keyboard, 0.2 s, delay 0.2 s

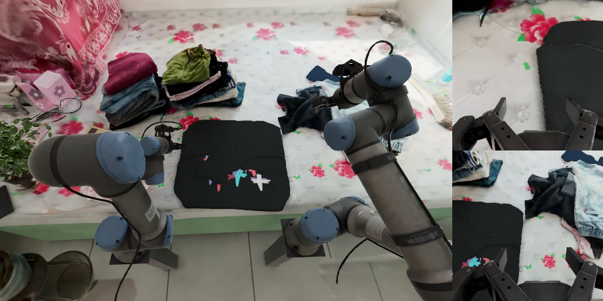R 375 580 571, -3 88 48, 100 0 7, 88. L -270 934 638, 10 82 56, 99 -7 -8, 88. Camera 992, 0 84 55, 100 0 0

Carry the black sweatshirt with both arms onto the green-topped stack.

-
